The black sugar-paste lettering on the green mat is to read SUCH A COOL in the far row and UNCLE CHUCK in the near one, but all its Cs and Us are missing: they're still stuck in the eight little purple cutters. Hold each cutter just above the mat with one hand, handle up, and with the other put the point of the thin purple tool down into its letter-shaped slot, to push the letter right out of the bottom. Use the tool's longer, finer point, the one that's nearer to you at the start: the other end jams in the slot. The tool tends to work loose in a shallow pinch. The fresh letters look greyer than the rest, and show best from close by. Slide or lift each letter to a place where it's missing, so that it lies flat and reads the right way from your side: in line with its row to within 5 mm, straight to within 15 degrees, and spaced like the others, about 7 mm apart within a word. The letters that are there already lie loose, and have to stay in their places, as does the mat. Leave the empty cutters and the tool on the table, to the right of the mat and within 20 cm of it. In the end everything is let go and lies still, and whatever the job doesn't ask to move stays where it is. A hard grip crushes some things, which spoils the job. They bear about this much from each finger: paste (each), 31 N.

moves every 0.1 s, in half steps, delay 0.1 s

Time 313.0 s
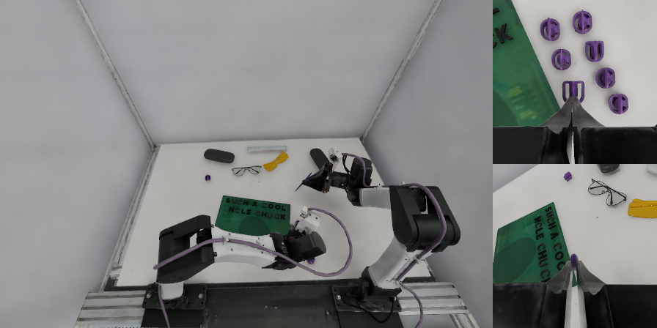C549 R554670376409514538540531586006 L543688324542566562583500444001

L504530502504496498500
L500532500
L496540500
L492542500
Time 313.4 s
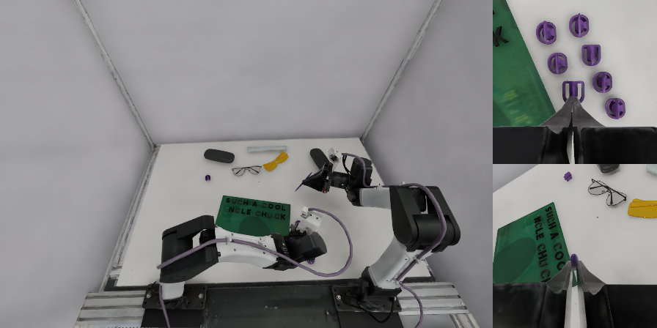C549 R554670376409514538540531586006 L544689324543565562583498444001

L492540500504498502500
L494532500
L496526500
L496522500
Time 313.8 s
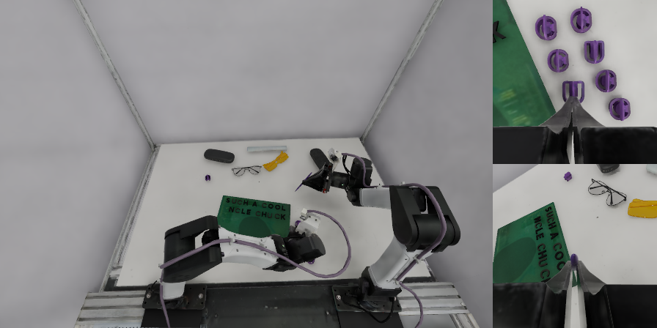C549 R554670376409514538540531586006 L543692324543566562583499444001

L496522500
L494522500
L494524500
L494522500
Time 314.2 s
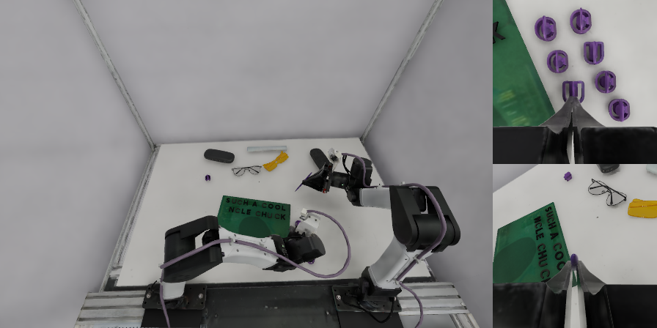C549 R554670376409514538540531586006 L543692324543565562583499444001

L498514500
hold
L504494500
L502494500
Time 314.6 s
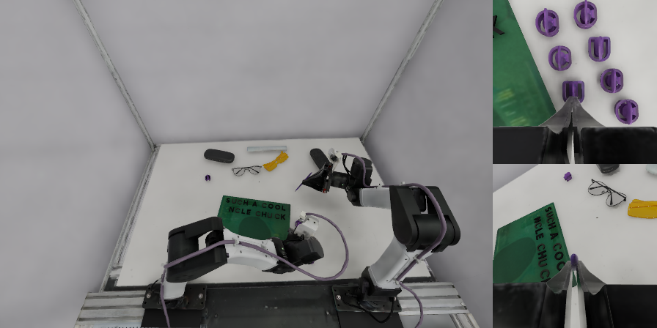C549 R554669376409513538540530586006 L543695324542565563583500445001

hold
hold
hold
L500498498500500502532
L500498500500500502532
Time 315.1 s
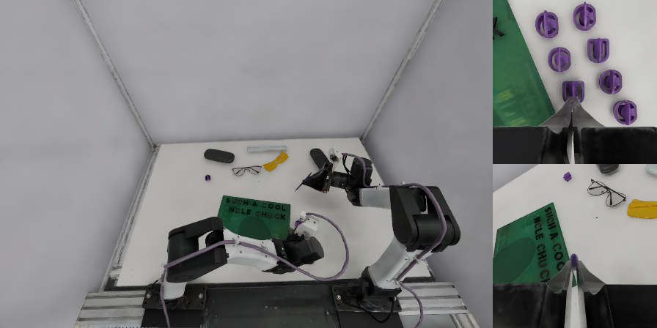C549 R554669376409514538541530586006 L543695324542565564584500445003

L500498500500500502527
hold
hold
hold
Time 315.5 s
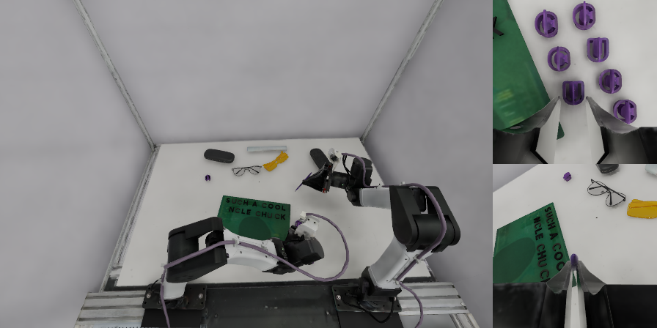C549 R554670376409514538541530586006 L543695324542565564583500445030

hold
L500488500500500500516
L498478500500500502516
R507522488493500484495 L502466498498500500512
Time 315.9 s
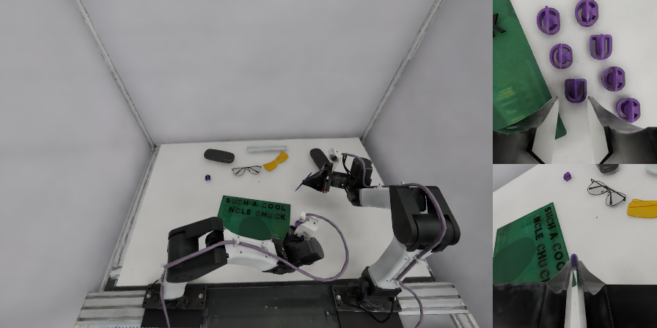C549 R554670376409514538541530586006 L542696324540566563583502445039

R513546477488500469495 L510452497498502496500
R519542473488500455495 L491450518494498494500
R521516477497498448495 L468452536490494493500
R519494483505494448495 L445462553486490493500
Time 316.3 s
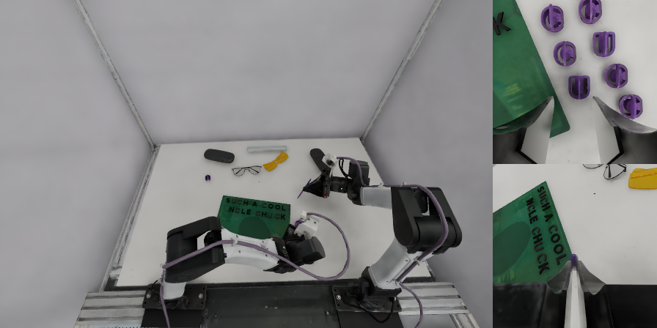C549 R556678373412528538546533583006 L541693324539567563583504445045

R517492481507494452495 L428476566484486497500
R513498477502492456495 L419496562482488501500
R513500477500494458495 L415510552480490505500
R513492483502494460495 L417512546480494507500
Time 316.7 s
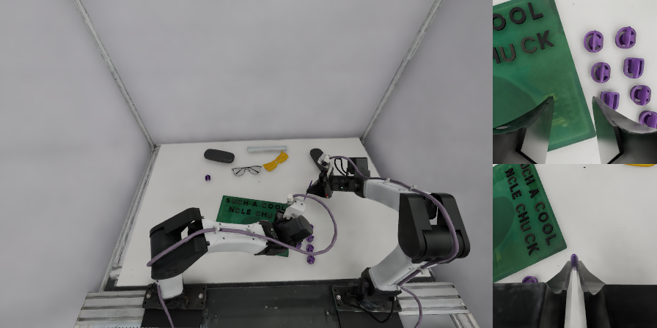C549 R559679371420547537551522583006 L532688335534569564589499454045

R515484487506494462495 L417508546480494505500
R515482489506494462495 L419504546480494503500
R515480489506494462495 L419504546480494503500
R513480491506494462495 L420506544480494503500
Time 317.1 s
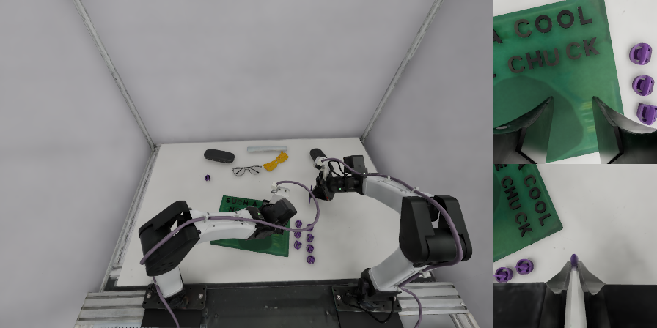C549 R561682368429561534553515583006 L521688345527574561592498462045

R513480485504492462495 L420508544480494503500
R515480483502494464495 L420506542482494503500
R515482481500494464495 L424504542482494503500
R515480483498494464495 L426498544482494501500
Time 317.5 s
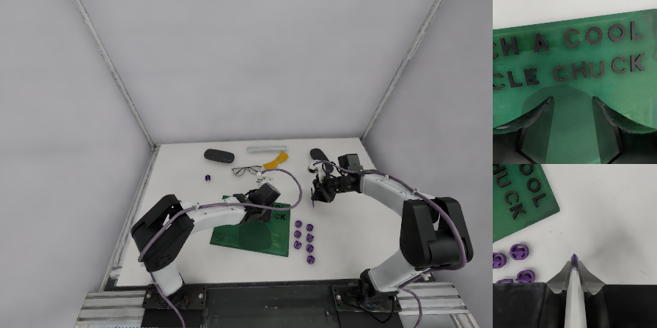C549 R563684366440574531554508584006 L509690354520579557595498470045

R515478485494494466495 L429494546482494499500
R515476489492494466495 L435490553484492497500
R517480489490494465495 L441486557486492495500
R515490483486496465495 L443488557484494497500
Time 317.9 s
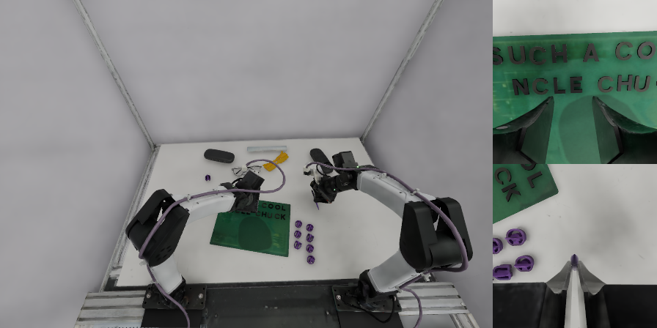C549 R565683364452584527553502585006 L496690363513584553598498479045

R515498479482496465495 L439498555482494499500
R517500477480496465495 L435506553480494499500
R517496481482496465495 L433510551480492499500
R517494481482498465495 L435508549480492499500
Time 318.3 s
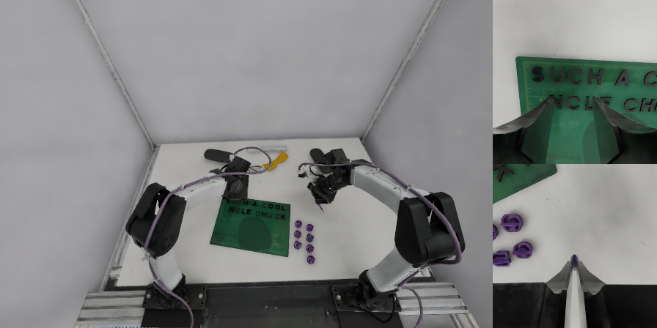C549 R567685361466592520552501585006 L485688373508587549599498488045

R517494479482498465495 L437504551480492499500
R517494479480498465495 L435504551480492499500
R517492479480500465495 L435504549478492499500
R513492481482500467495 L431506546478492499500
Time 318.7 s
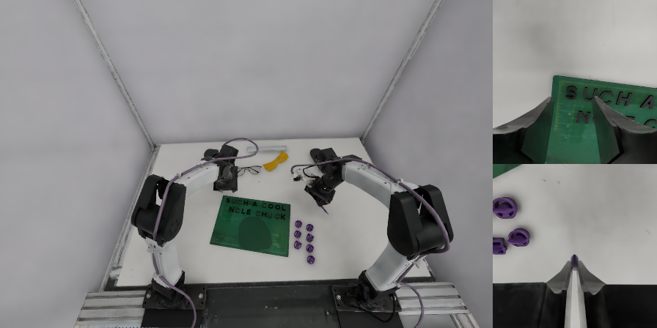C549 R569686360481598511550500586006 L475688382502590544600499497045

R511492481482500467495 L432508544478490499500
R509492482484500469495 L434508541478490497500
R507494488485500475495 L436506543480490497500
R504496492489500479495 L437504547482490495500
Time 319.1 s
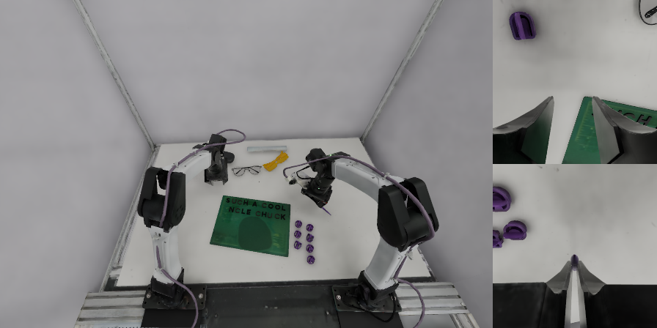C549 R569688359495600504549499587006 L464688392497593537600501506045

R500496496491498483495 L437504551482490495500
R498490498495498488495 L454506534486494495500
R498496494494498492495 L460510536490496493500
R503504488494500494495 L464512540492496494500
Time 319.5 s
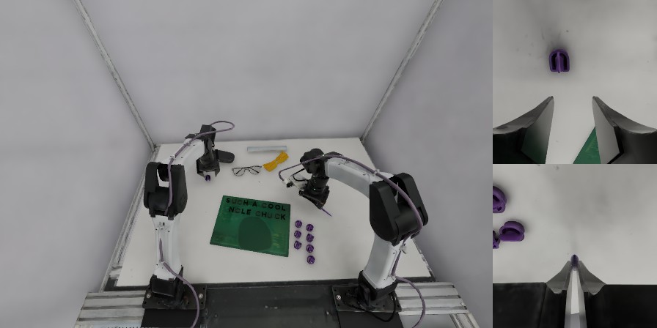C549 R569690358502600500548499588006 L454688402493594533599502514045

R503506486494500496495 L469508548496498494500
R503514486494500496495 L478524533498500494500
R501520486494500496495 L484540501494502494500
R499526488494500496495 L495546486492502494500
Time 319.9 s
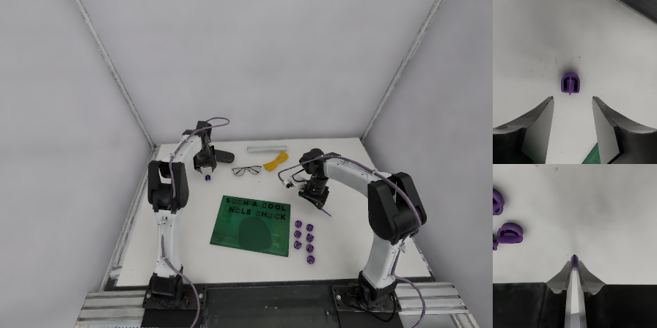C549 R570691358503600500548499588006 L450689409492594533599502517045

R496526492 L499554484490504493500
R492526494 L501544488492504494500
R488524495 L500534494496504492500
R490516493 L500528496496504492500
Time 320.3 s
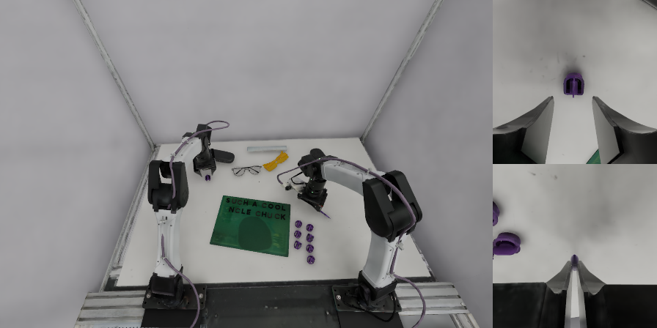C549 R569696359503600499548499587006 L450693407492595531599503517045

R492514494 L500524494496504492500
R494514492 L500520496496502492500
R495518490 L500520496496502492500
R495522490 L498518496496502494500
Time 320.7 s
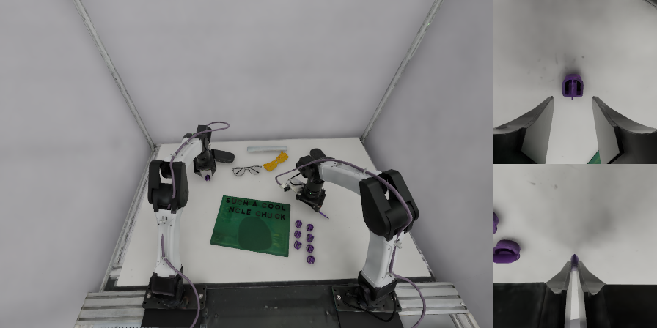C549 R568697359504600499548498588006 L450694407493595531599502516045

R495528490 L498516496
R494532492 L500512498
R495528490 L502506498
R497524490
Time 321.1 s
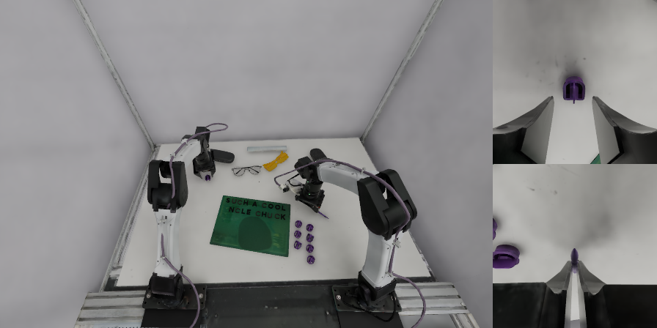C549 R568699359505600500548498588006 L449696407496595529599500516045

R497518488
R497514488
R497512488
R497512486
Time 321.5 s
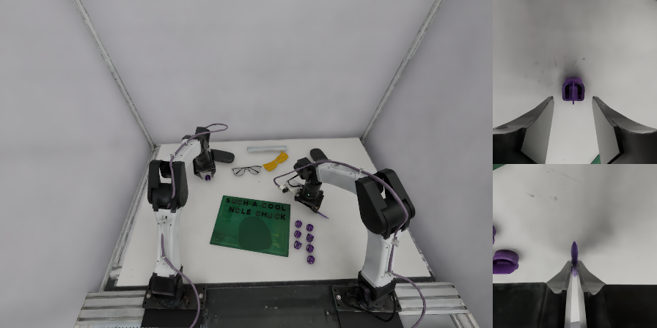C549 R568700359505600500548498588006 L450696407496596529599500516045

R497512488
R499510488
R501508488
R501506488
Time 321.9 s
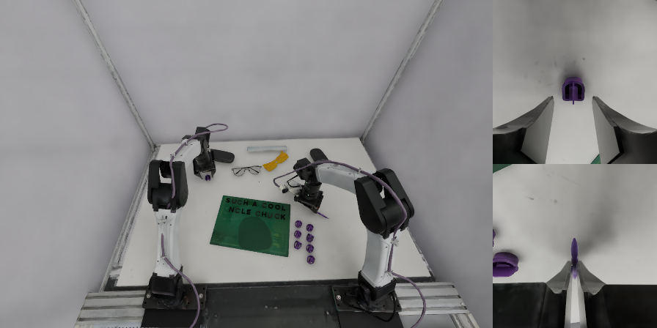C549 R567700359505600500548498588006 L450696407496596529599500516045

R501506486
R499506486
R499500488
R501492488
R501492488496502500521 L500498500500500500460
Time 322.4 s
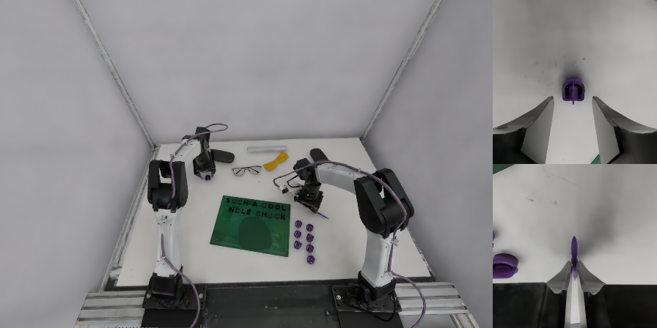C549 R567701359505600500548497588006 L450696407496596529599500516045

R499492490496502502521 L500498500500500500460
R499492490496500502519 L500498500500500500467
R498490494
R500488496
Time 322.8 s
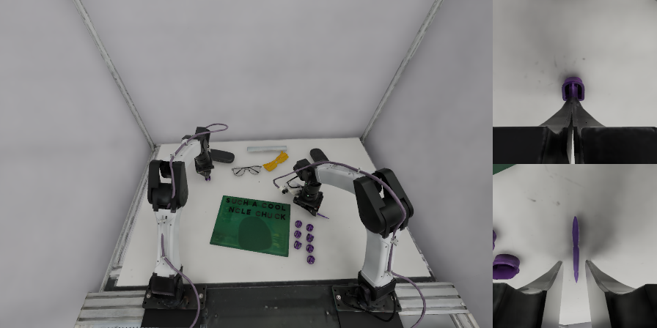C549 R567701359505600499548498588026 L450696407496596529599500516001

R500488496
R500488496
R500478494 L498480500500496500500
R500468496 L498460500500492500500
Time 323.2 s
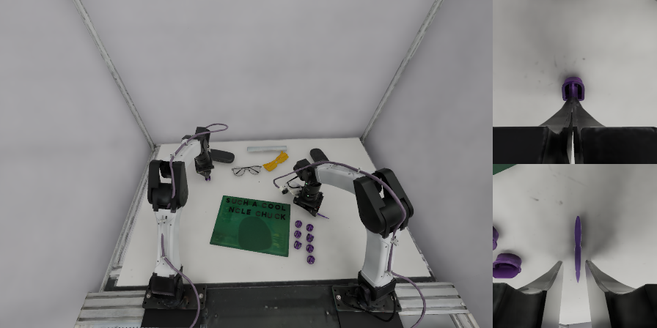C549 R567701358505600498548500588026 L450696407496596529599500516001

R500466504 L498458496500478500500
R497464514 L498456498502466500500
R497466524508500502500 L496464496504454500500
R495468528510500503500 L494466492506446500500
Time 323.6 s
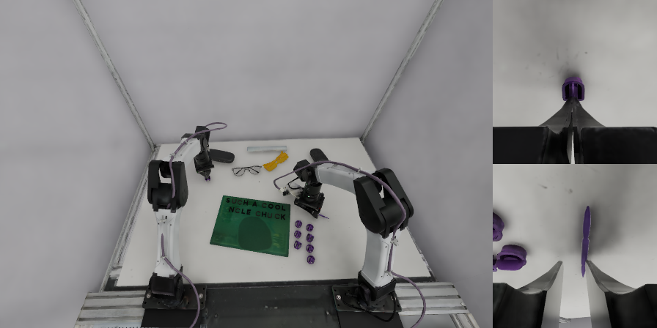C549 R568700356506600494548502588026 L450695405494596526597500523001

R495472524508500502500 L494466492508440502500
R497476522508500502500 L495466490508438502500
R497478520508500502500 L497468482506436502500
R497480518508500502500 L497470478504438502500
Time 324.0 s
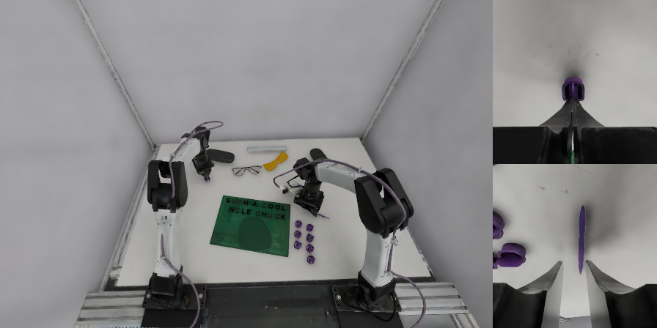C549 R568699357506600495548502588026 L449695404488596525588499547001

R497480518508500502500 L499472476504438504500
R497480518508500502500 L499472474504438504500
R497480518506500502500 L501472474504438504500
R499484514506500502500 L499472472502438504500
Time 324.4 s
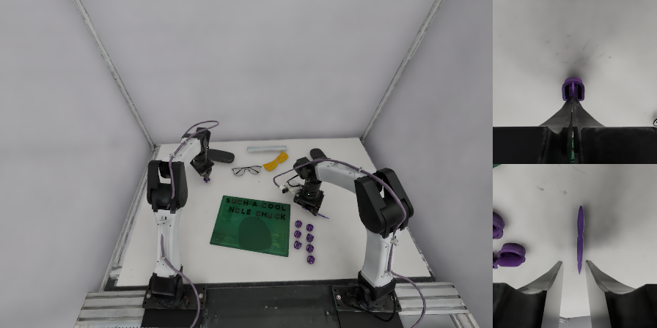C549 R567698358505600496548501588026 L449694402482596520572499569001

R502488508 L499472474504438504500
R502494502 L497472474502438504500
R502496500 L497472474504438506500
L497470472502438506500
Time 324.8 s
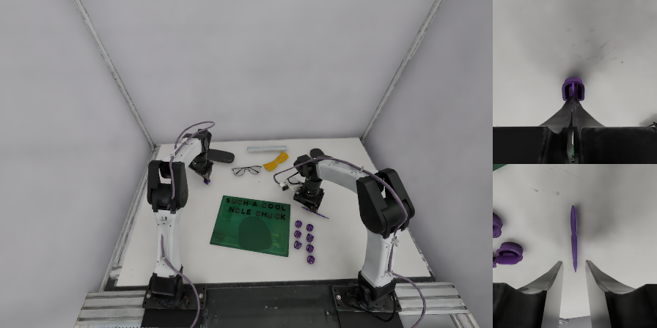C549 R567697360505600498549500587026 L449694399477596514550499587001

L497470474504438506500
L497470474504438506500
L497470474504438506500
L497470474502438506500
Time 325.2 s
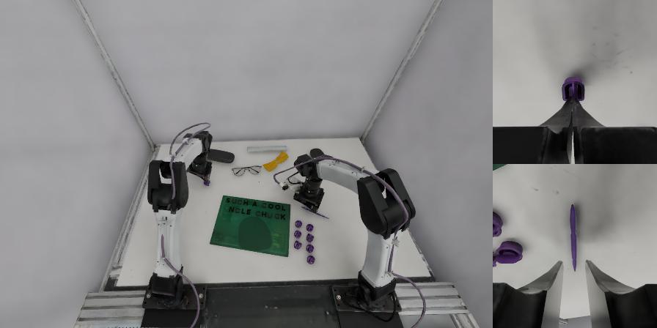C549 R567696360504600498548499588026 L449695397475596507524500597001

L497470476502440506500
L497468478504444506500
L499472486506454506500
L500476494508462506500
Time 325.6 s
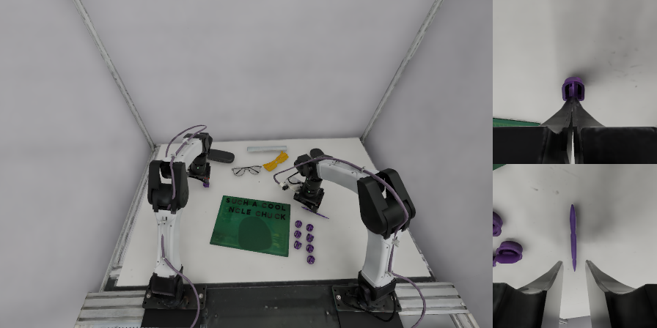C549 R567696360504600498548499588026 L449695394473596499498500600001

L500482492504476506500
L501486490502486506500
L501492486498492506500
L499498482498496506500
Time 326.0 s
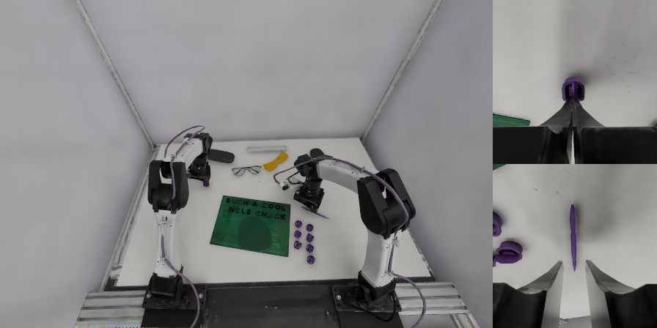C549 R567696360504600498548499588026 L449695395473596499485497599001

L499502480496498506500
L499502480496498506500
L501494488498500506500
L500490492
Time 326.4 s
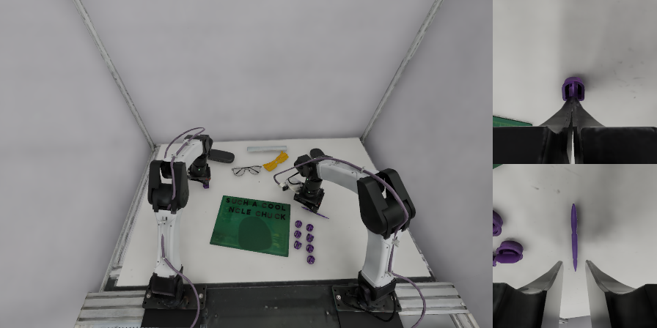C549 R567697359505600498548500588026 L449696393473596497484499599001

L500490492
L500490492
L500490492
L500490492
L498490492
L496490492
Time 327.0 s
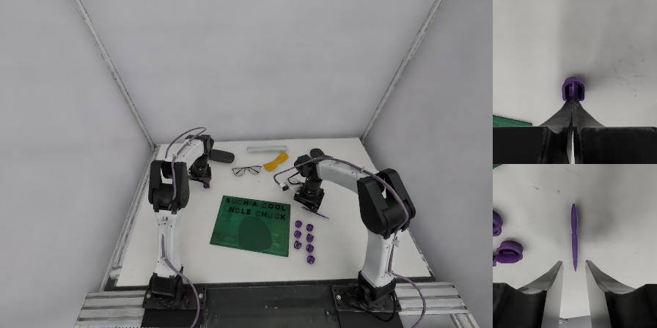C549 R567697359505600498548500588026 L450696393472596497485499599001

L494492494
L496492496
L498492498
L498494500
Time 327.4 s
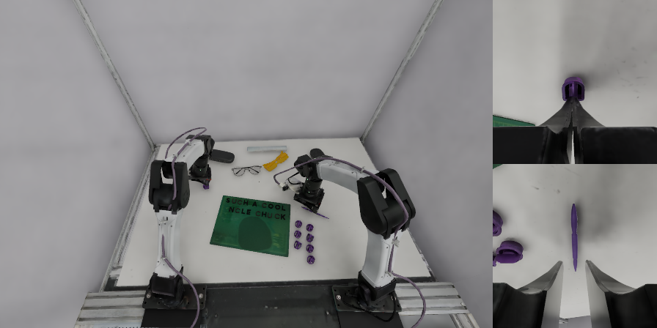C549 R567697359505600498548500588026 L450696392470595496485500599001

hold
hold
hold
hold
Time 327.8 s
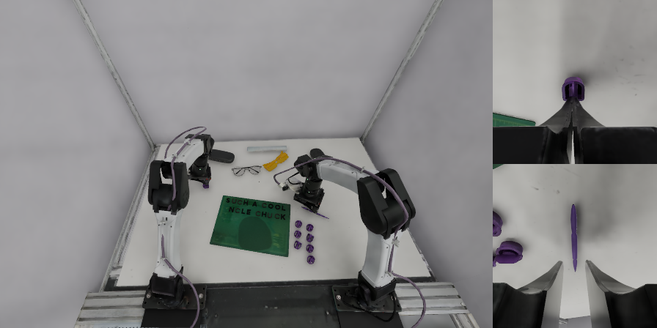C549 R567697359504600498548500588026 L450695392470595496485499599001

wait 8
R502504498
R506508496
R506510496
R506512498
R504512500
R504512502
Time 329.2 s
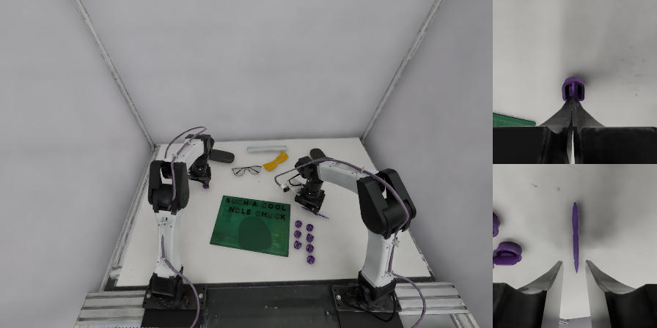C549 R568698358505600497549500587026 L450695392470595496485499599001

R502514502
R502514504
R500514504
R500516502
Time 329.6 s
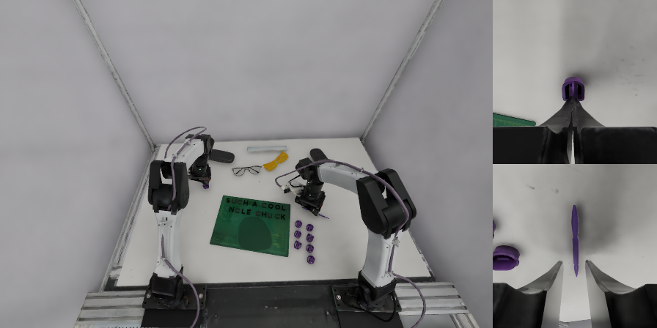C549 R569700358505600498549500587026 L450695392470595496485499599001

R500516502
R500518502
R500520502
R500522500
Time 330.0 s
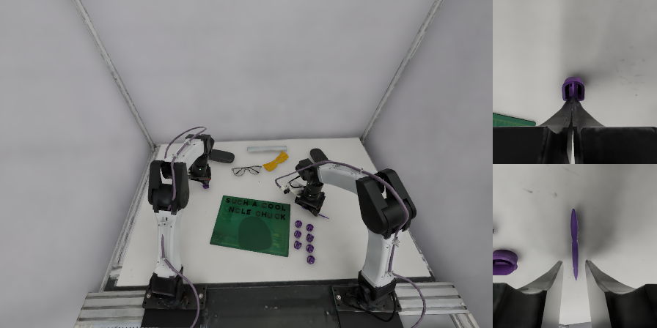C549 R569701358504600499549499587026 L450695392470595496485499599001

R502524498
R502526498
R500528498
R500530496
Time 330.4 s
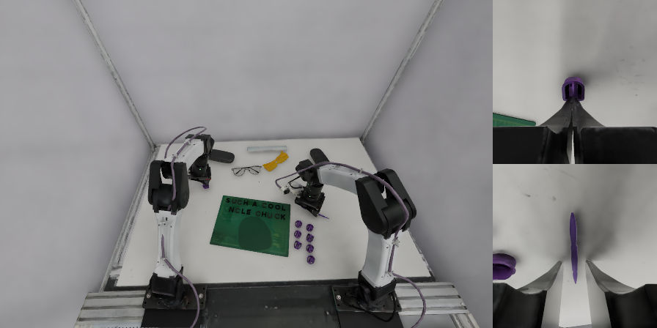C549 R569702359504600500549498587026 L450695392470595496485499599001

R500532492492498498500
R501534490490498497500
R499534490490498497500
R500500500500500500500
